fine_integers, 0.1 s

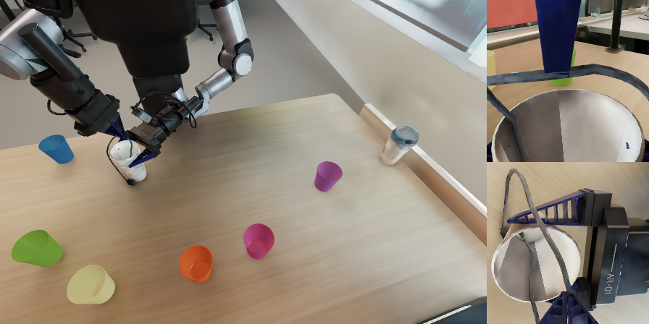R 298 -128 180, -16 18 -97, -70 67 24, 3. L 318 -154 108, 66 -75 -3, -75 -66 0, 79. Camera 852 62 645, -61 20 -77, 28 96 2
29780,-12847,18025,11889,-28013,-3553,308,31782,-15420,10813,17470,-7976,16892,7912

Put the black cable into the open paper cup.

29907,-12838,14943,10724,-29241,-3235,0,31790,-15416,10814,17464,-7971,16894,7698
